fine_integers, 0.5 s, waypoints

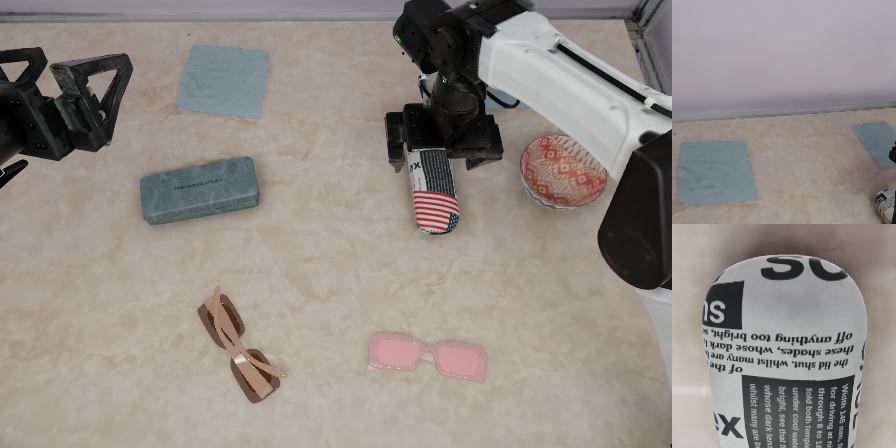R 416 -160 61, 1 2 -100, 3 -100 -2, 95. L 346 205 332, 87 -42 -27, -35 -90 26, 95. Camera 1 -11 701, 45 -2 -89, -2 -100 1
41596,-16027,6128,-31193,-458,-143,9500,34593,20483,33226,22017,-1856,15690,9500

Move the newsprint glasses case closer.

41196,-16018,2928,-31490,-498,296,9500,34593,20482,33232,22016,-1856,15692,9500
